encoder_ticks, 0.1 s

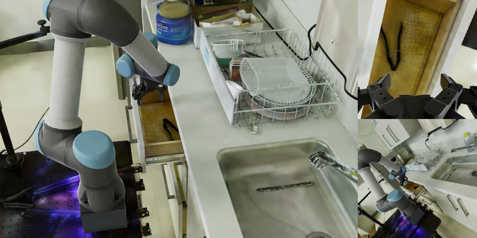R joints -131 -70 122 -143 -90 121, 454 -215 6, 0 0 -100, -31 95 0, 85. Camera -971 -86 1125, 75 -13 -65, -17 -99 0
561,1254,3442,423,1023,3426,85

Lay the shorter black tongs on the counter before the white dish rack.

554,1271,3451,397,1023,3449,70
